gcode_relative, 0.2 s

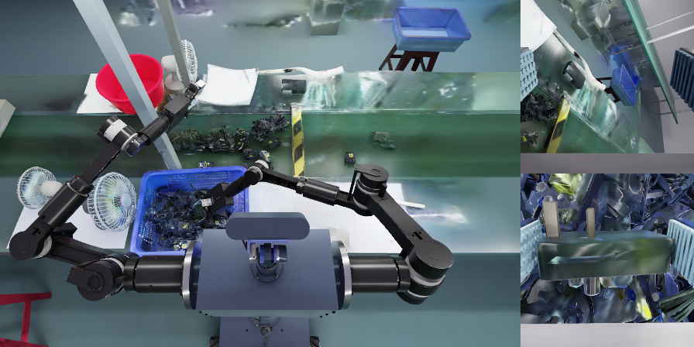R 307 277 124, -10 67 -73, 95 29 13, 75. L 623 234 496, 88 -35 -30, 11 -47 87, 82. Camera -140 7 1266, 49 1 -87, 0 -100 -1

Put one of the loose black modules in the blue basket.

T1 G91 G1 X-0.3 Y0.0 Z-1.1 A0.0 B-0.2 C-0.1 S68.6
T2 G91 G1 X0.0 Y0.0 Z0.0 A0.0 B0.0 C0.0 S84.4
